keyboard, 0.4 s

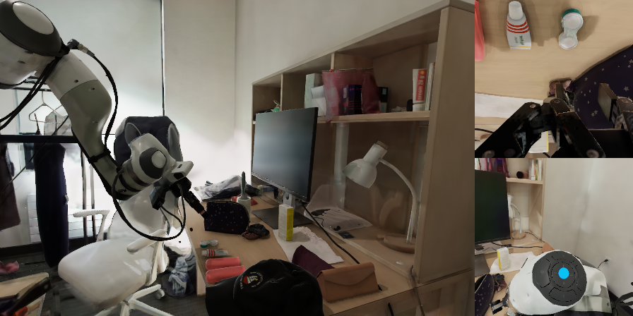R -120 306 836, 55 80 25, -40 -1 92, 41. Camera 432, 0 12 99, 100 -1 0

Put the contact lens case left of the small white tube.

> r1 x1
